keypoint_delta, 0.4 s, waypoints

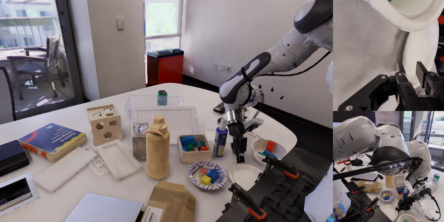R 331 607 707, 2 66 -75, 3 -75 -66, 23. Camera 639, 1 47 88, 100 -2 0

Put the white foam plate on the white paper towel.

R502505486505507507506501499
